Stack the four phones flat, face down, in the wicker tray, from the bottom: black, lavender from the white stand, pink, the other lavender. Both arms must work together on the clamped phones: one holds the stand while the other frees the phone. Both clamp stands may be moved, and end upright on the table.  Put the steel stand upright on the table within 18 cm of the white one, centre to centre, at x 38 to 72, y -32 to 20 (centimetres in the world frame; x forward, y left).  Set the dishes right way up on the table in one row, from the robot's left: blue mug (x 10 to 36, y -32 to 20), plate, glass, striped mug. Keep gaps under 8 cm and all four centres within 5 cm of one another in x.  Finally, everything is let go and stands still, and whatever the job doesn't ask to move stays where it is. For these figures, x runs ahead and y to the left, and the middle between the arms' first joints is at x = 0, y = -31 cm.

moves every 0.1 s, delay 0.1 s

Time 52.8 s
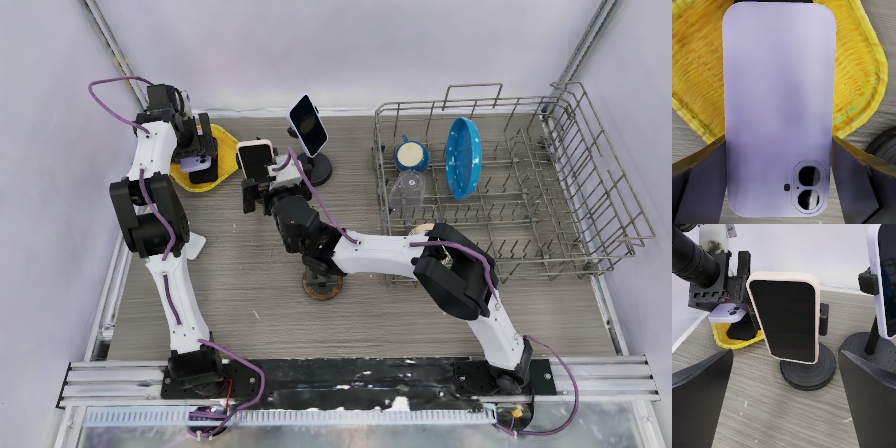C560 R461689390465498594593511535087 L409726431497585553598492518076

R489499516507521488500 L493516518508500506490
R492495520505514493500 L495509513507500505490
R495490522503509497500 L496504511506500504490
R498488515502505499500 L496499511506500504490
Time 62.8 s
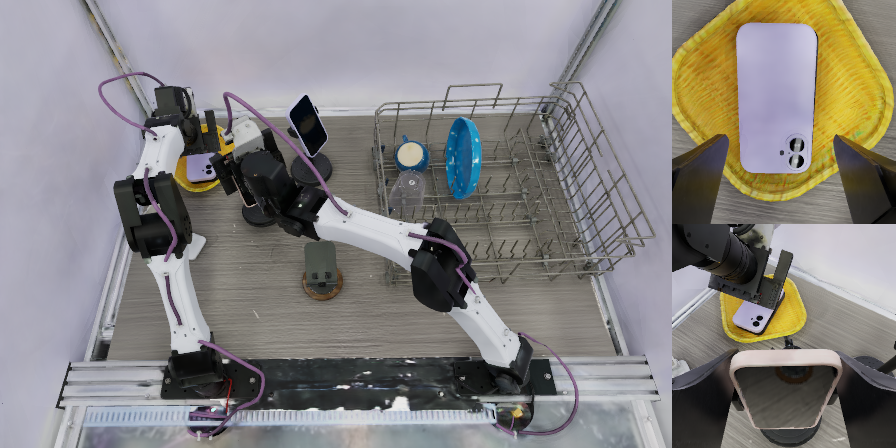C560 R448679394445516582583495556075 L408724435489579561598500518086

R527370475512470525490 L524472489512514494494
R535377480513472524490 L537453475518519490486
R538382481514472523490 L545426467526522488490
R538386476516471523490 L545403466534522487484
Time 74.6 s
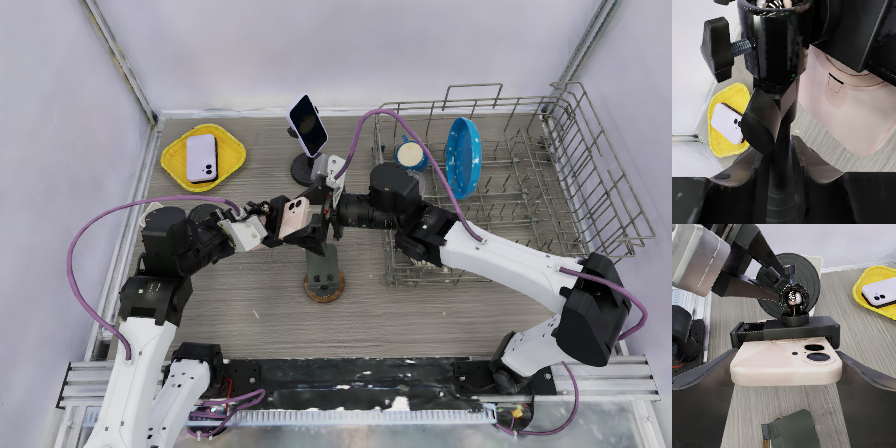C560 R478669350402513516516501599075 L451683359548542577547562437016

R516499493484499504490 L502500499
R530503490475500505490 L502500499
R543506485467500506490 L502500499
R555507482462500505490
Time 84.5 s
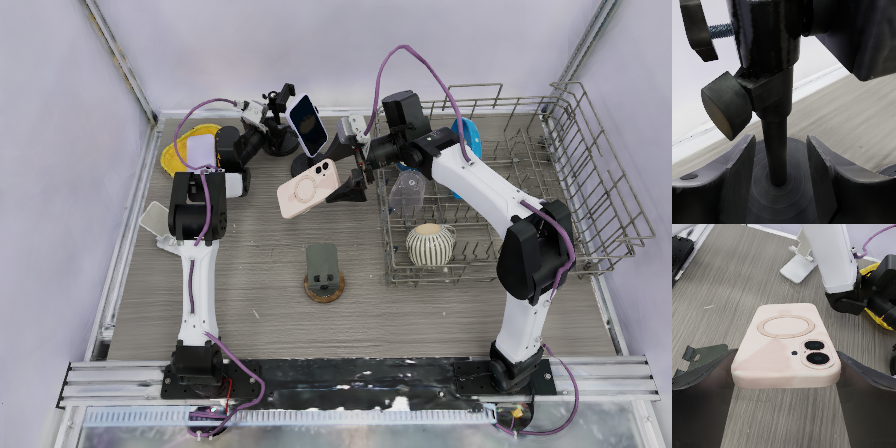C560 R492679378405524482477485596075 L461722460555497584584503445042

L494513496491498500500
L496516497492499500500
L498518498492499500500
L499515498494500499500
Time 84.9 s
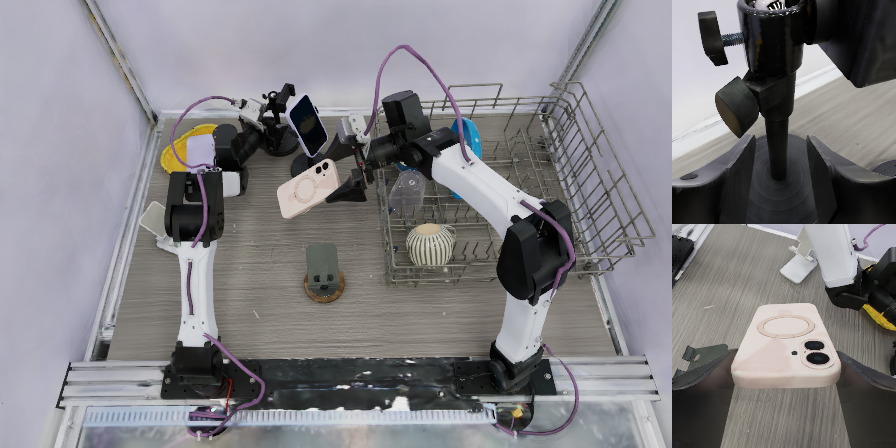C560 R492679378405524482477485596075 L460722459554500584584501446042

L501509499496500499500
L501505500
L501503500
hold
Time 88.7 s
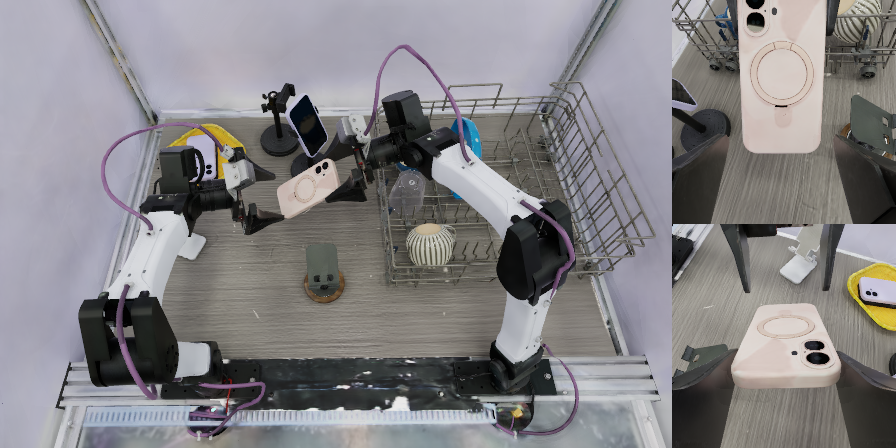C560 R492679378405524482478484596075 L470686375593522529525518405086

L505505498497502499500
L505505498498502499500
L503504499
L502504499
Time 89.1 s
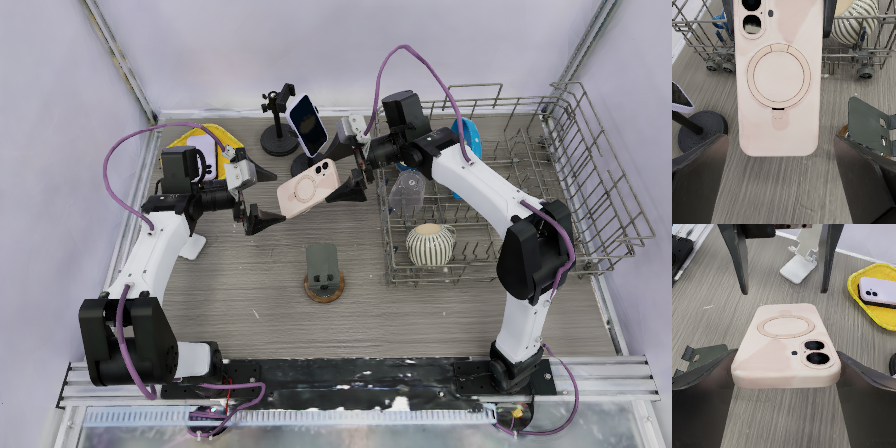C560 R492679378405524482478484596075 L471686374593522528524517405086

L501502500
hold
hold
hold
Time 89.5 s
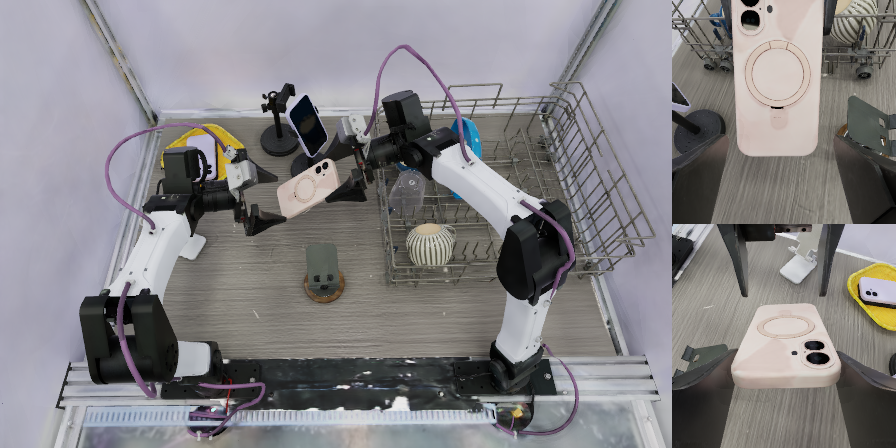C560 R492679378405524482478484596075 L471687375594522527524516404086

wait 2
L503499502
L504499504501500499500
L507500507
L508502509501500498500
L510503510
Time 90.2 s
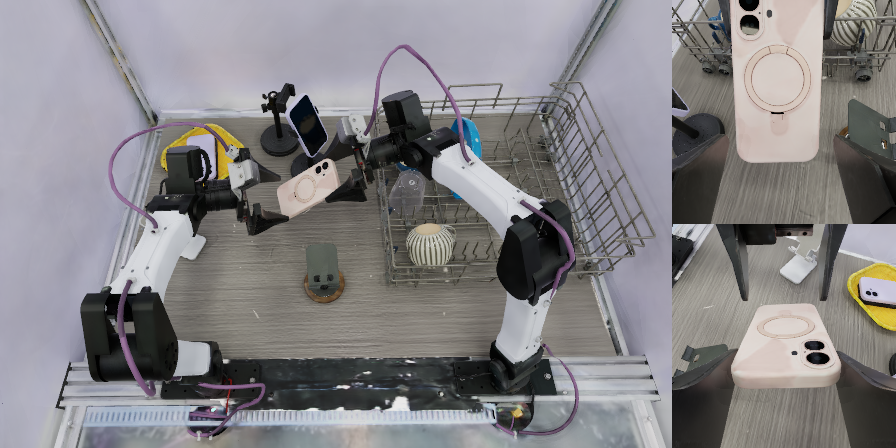C560 R492679378405524482478485596075 L473687375594521526523516404086

L511504510
L513503509
L513502510
L512503510501497501500
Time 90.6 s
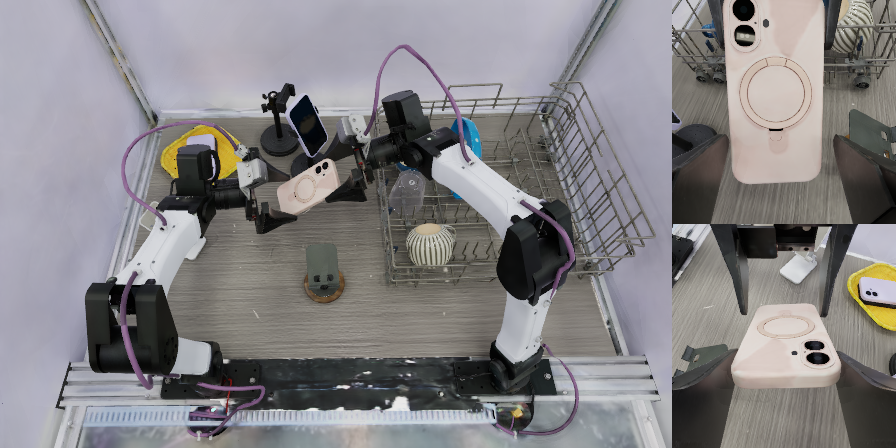C560 R492679378405524482478485596075 L478689376595519523521515403086

L511504511501496502500
L508505509500496502500
L505505508500496502500
L501504507500496502500
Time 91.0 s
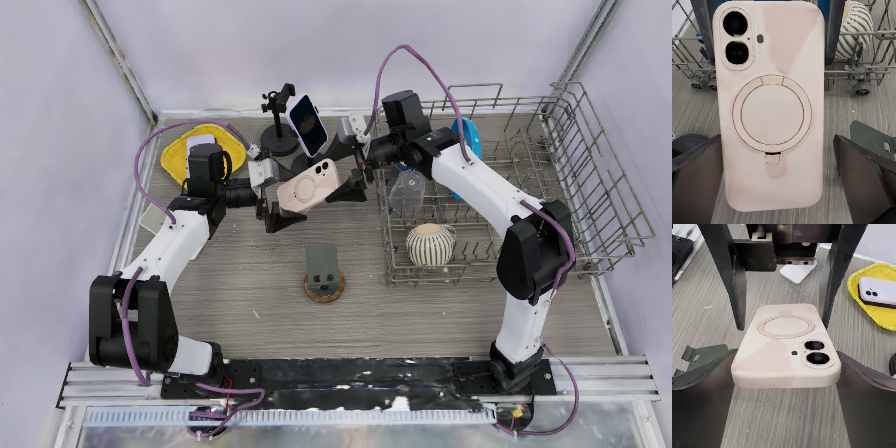C560 R492679378405524482478485596075 L482689377596519522520515403086

L498503507501496502500
L497502506501496502500
L497502506501496502500
L497502506501496502500
L497502506501496501500
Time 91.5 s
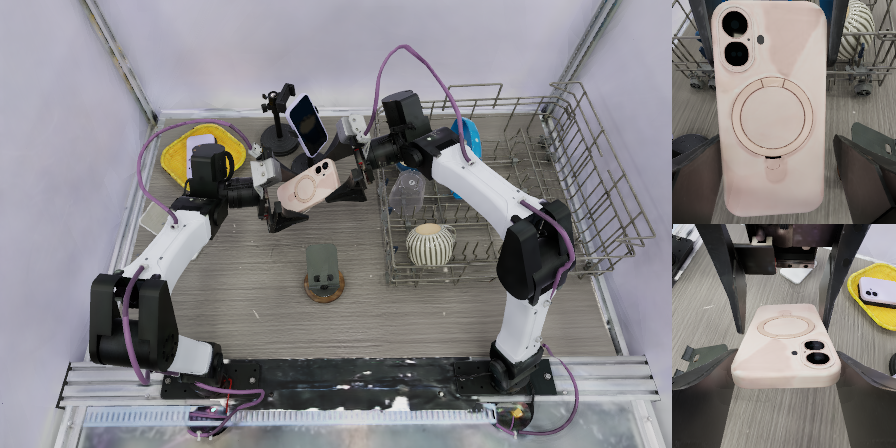C560 R492679378405524482478485596075 L483690377595520523520514403086

L498501505501497501500
L498501503
L499499502
L499498501
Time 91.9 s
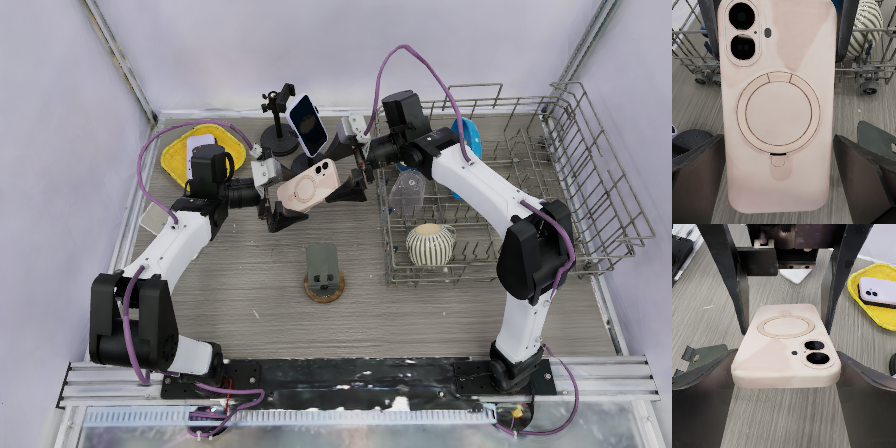C560 R492679378405524482478485596075 L482691378594521525523515404086

hold
hold
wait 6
L501498500500501500460
L501498500500501500460
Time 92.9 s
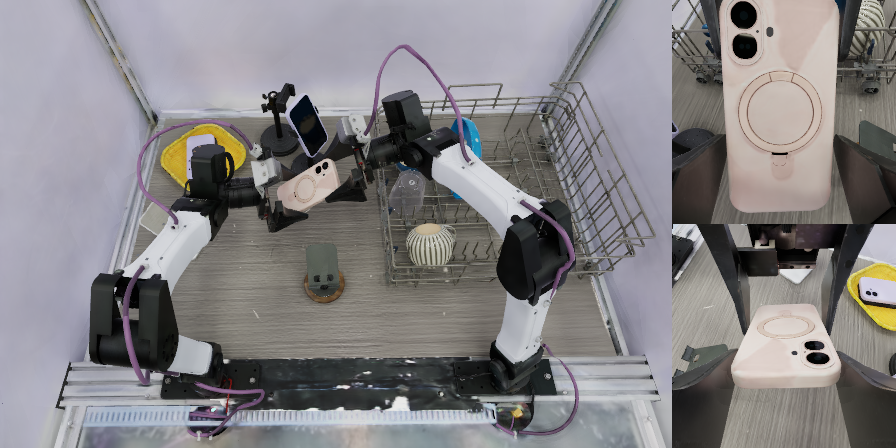C560 R492679378405524482478484596075 L482691378594521526523515404081

L501498500500501500460
L500498500500500500460
L500498500500500500460
L500498500500500500460
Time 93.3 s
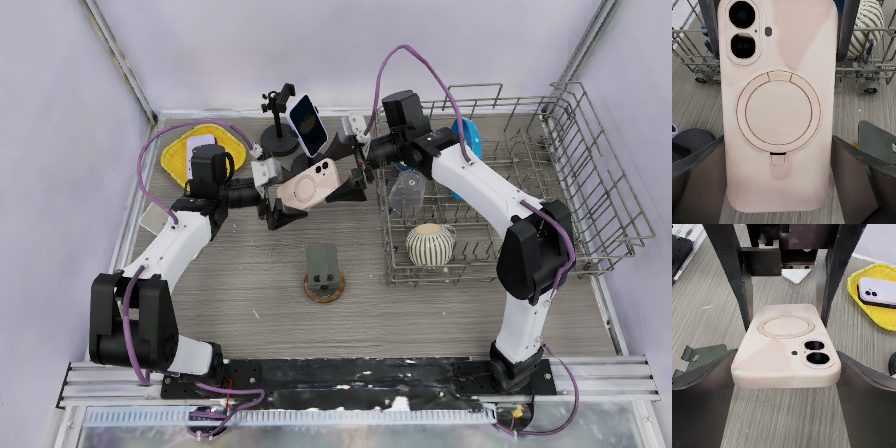C560 R492679378405524482478484596075 L482691378594521526523515404076

R500501500500500500514
R500500500500500500512
R500500500500500500512
L500497502
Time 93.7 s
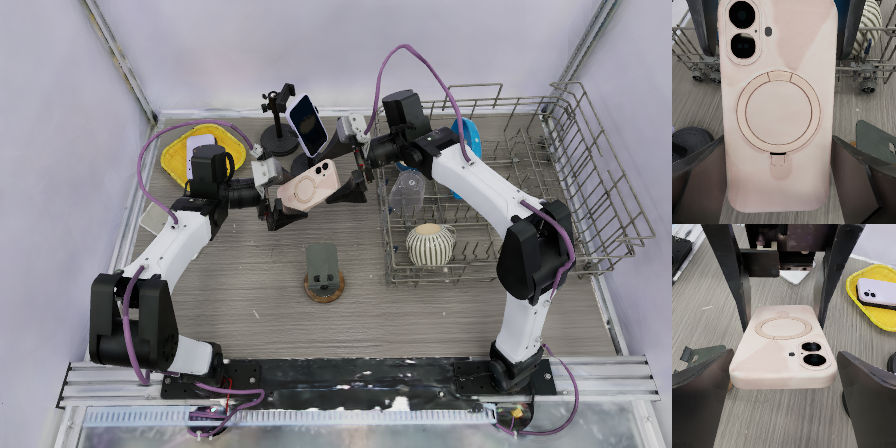C560 R492678378405524482478483596086 L482691378594522525523513403076

R501503498 L500496503
R501504498 L501496503503500500490
R501504498 L501496503503500500490
R511504497498499499500 L500497502
R520503496497498498500 L500497502
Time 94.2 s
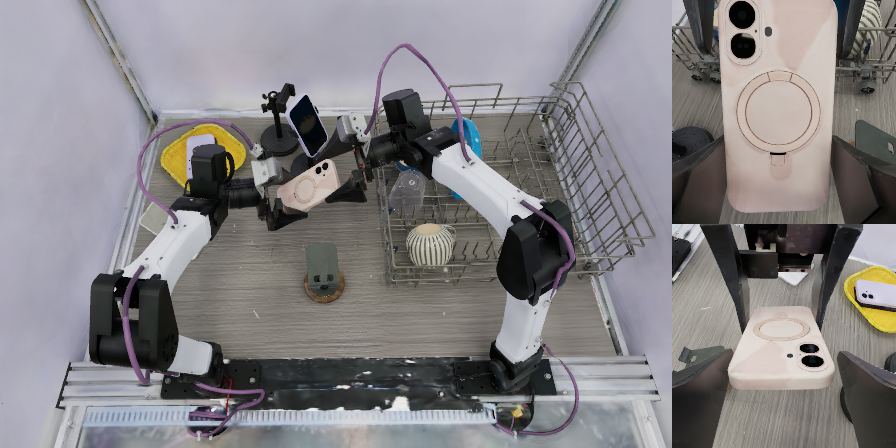C560 R492678378405524482478483596086 L482691378594522525523513403076

R531500497497498498500 L490497506498495500490
R539496500 L480497510494490500490
R538490506500500500500 L466494516491483501490
R533487508502501500500 L455493519487478501490
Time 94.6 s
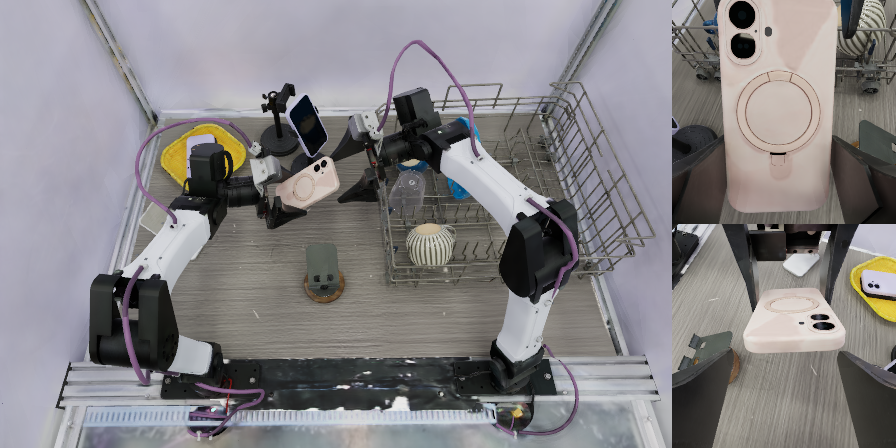C560 R499679379405525481477486596086 L480690380593522528526513404076

R517489518502507499500 L450493520485475501490
R504493528502514498500 L450493518485475501490
R493496541501521498500 L451495517484475501490
R488496553501528498500 L452498517484475501490
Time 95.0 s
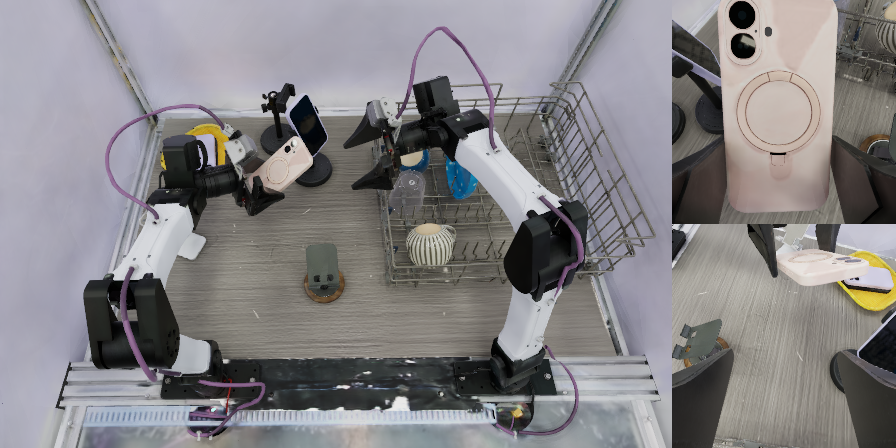C560 R505674385404525488484483597086 L466688388584527547547505412076

R484499558500533500500 L452502518483474501490
R481502560499535503500 L453507520482474501490
R479507560498536507500 L453514522481474501490
R479509562497537510500 L453519523480474501490
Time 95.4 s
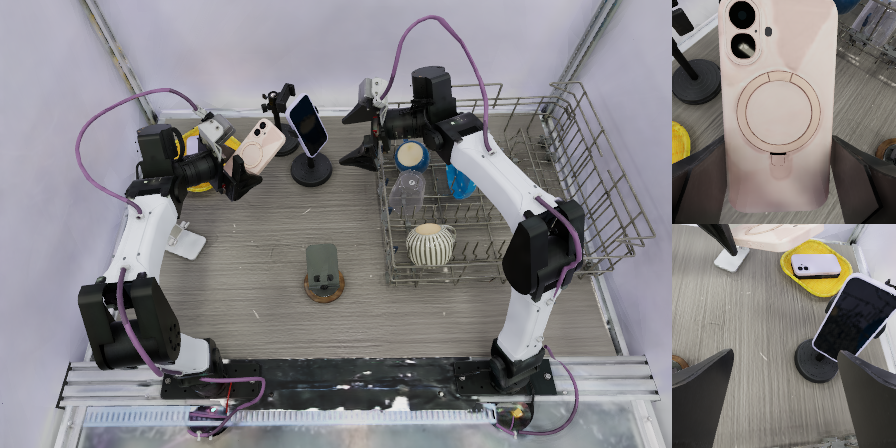C560 R501671399404524514509480598086 L452685395571534562566499425076

R481514561497537512500 L453523524480474501490
R483515559497536514500 L453523524481474501490
R482518552498531513500 L454524526482474502490
R481519546498527511500 L454526526482474503490
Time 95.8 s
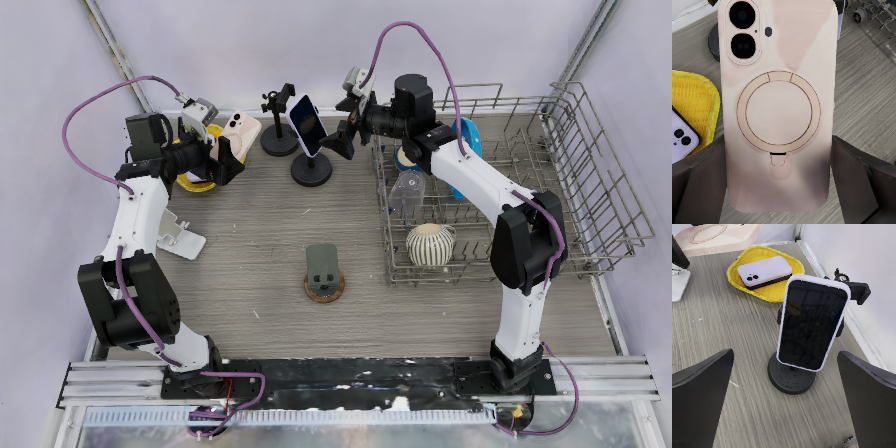C560 R494675413410516540538485591086 L439689403554546570582490443076

R480517537499519507500 L455528527482474504490
R479512529499513505500 L456530528482473504490
R485499521502508504500 L457534528481473505490
R492490514504506504500 L457536527482473505490
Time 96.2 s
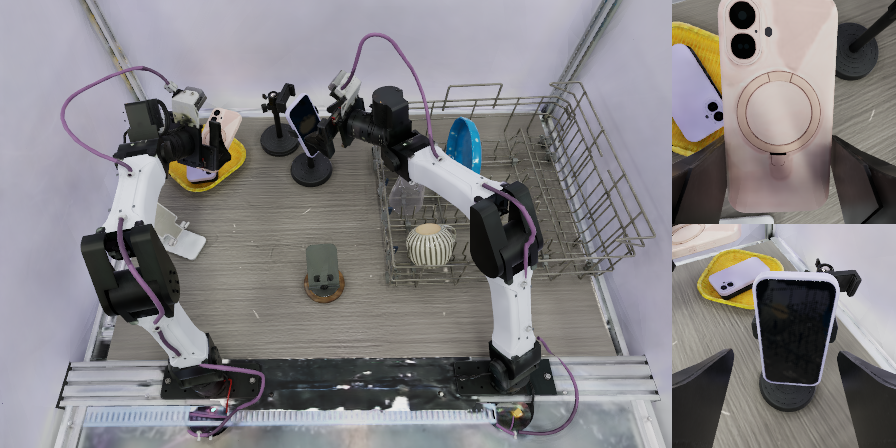C560 R487684422416515552551491585086 L427698415533560572594488467076

R497489509504505503500 L460538526482473506490
R499490508503504502500 L462540525482473506490
R499492507503504502500 L466539524483474507490
R499493507503504502500 L468538524484474507490
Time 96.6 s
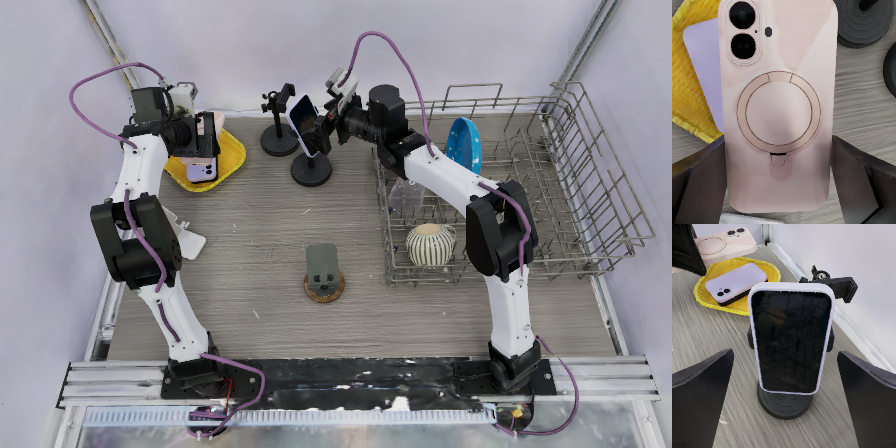C560 R486682423416513553552490585086 L417707424516571568599490488076

R499497506502504501500 L473537522486475507490
R499500504 L478535522488477506490
R498501502 L485534517492482504490
L489533512495487503490
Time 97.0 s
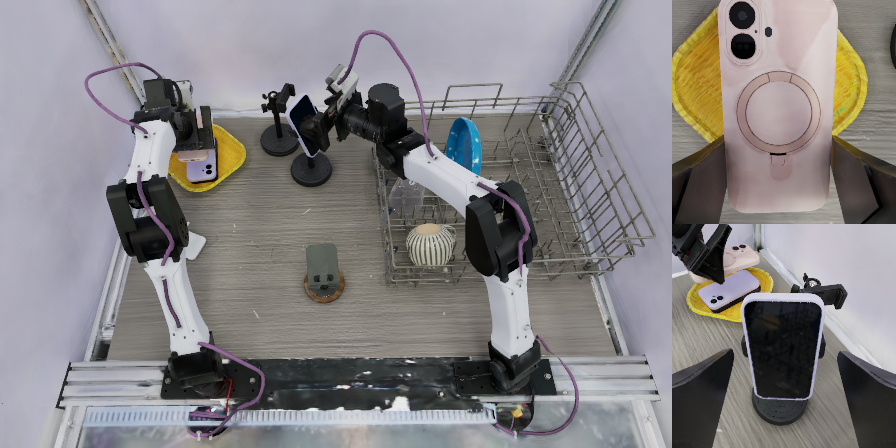C560 R486681424418511556555489583086 L409718434498579561600496508076

L493531501496491502490
L496528498497495501490
L498518499499496501490
L499515498499497501490
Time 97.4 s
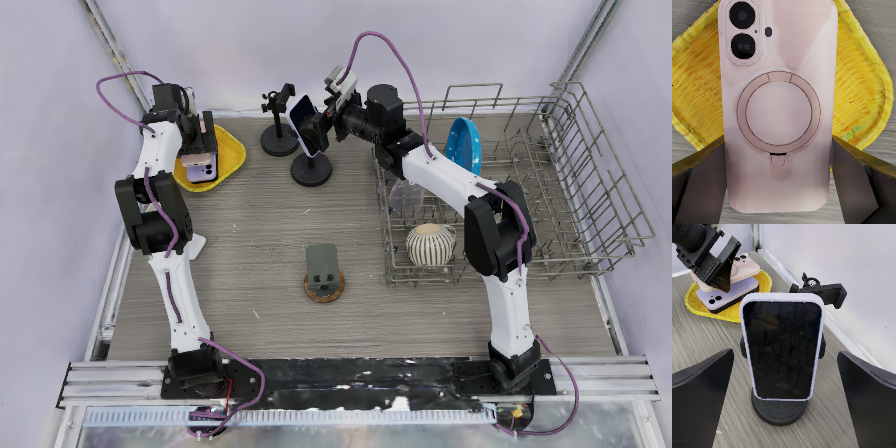C560 R486681425418511557556489582086 L408726436494581558599497515076

L499513497498497501490
L499512497498497501490
L499512496498497501490
L499512496498497501490
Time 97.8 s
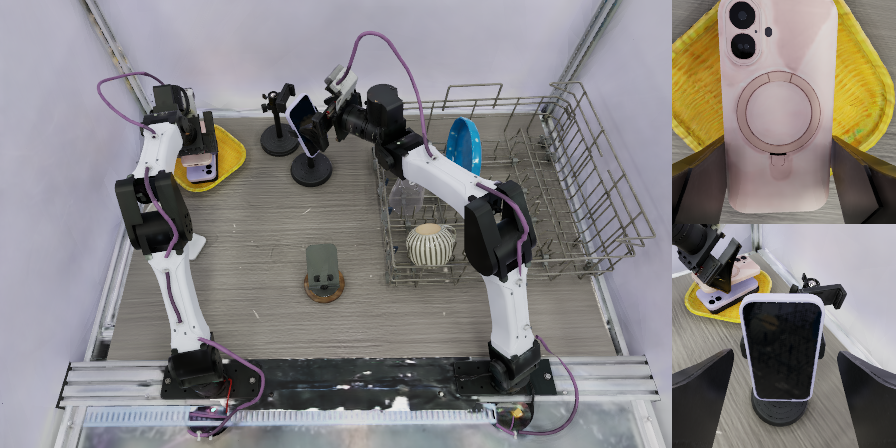C560 R486681425418511557556489582086 L408726436493581558599497515076

L499511496498498501490
L500507497
L499503499
hold
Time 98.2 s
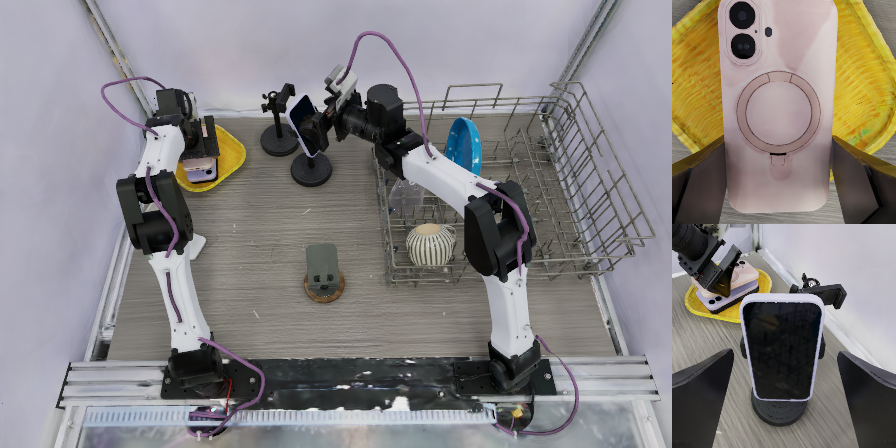C560 R486681425418511557556489582086 L408729435492582556599499517076

hold
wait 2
L500502502501500500490
L500505504502499500490
L500510504
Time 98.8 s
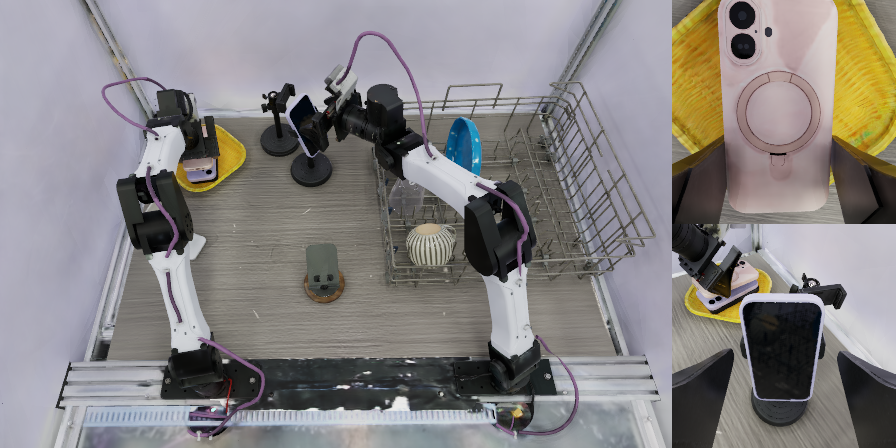C560 R486681425418511557556489582086 L408730435491582557599499517076

L501514503
L501514501
L501513500
L501509500500500500490
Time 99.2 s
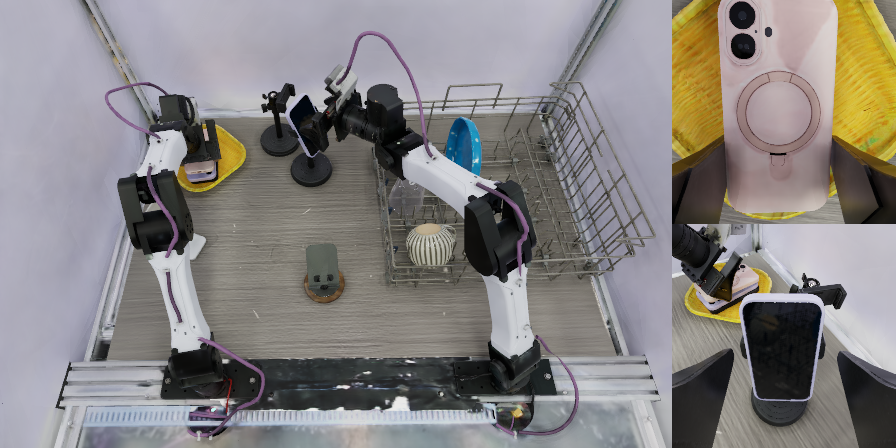C560 R486681425418511557556489582086 L407733435490581557598499518076

L502507500
L502506498498501499514
L503506498498501499512
L503506498498501499512
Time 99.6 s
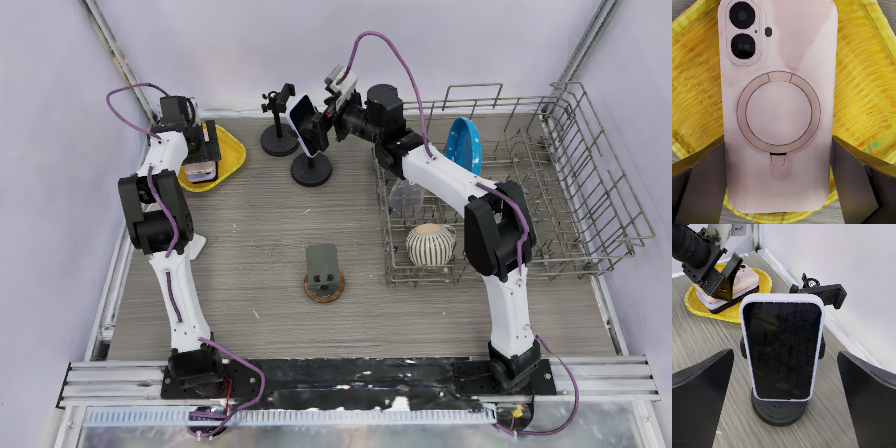C560 R486681425418511557556489582086 L407733436489581558598500518080

L502507497
L503508496497501499500
L502507496497501499500
L502506496
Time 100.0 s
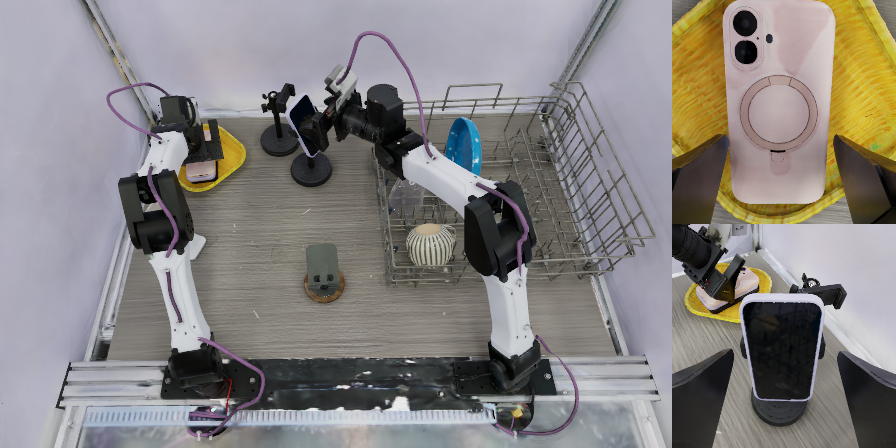C560 R486681425418511557556489582086 L407734436489580559598500518086

L501504497
L501502497
L501500498
L501499499
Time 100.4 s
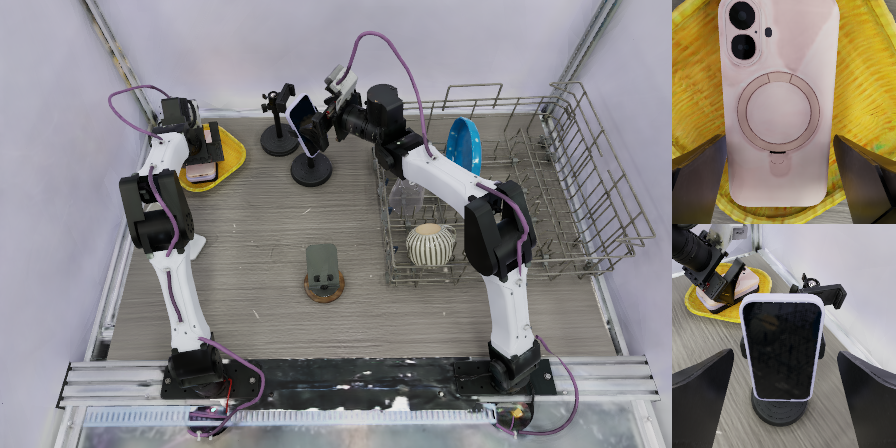C560 R486681425418511557556489582086 L407735435490582557598500518086

L501498500
L500497501
L500497502
L500497502
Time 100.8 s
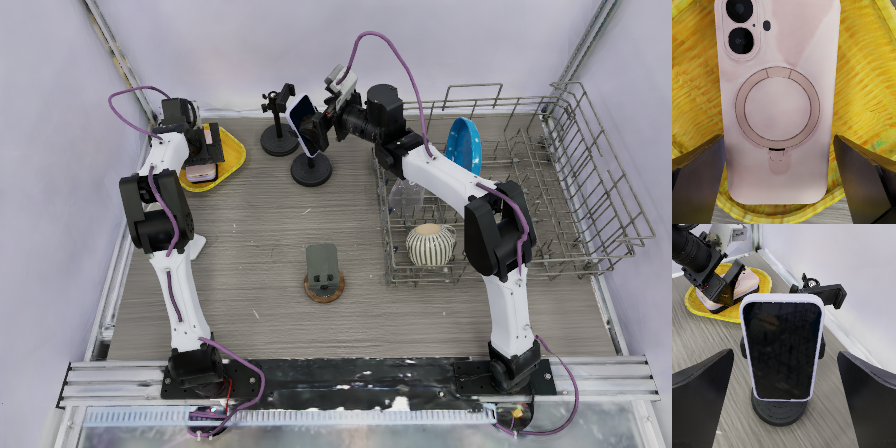C560 R486681425418511557556489582086 L408736435490582556598499518086

L500497502
L500497502
L500497502
L500497502
L499498501
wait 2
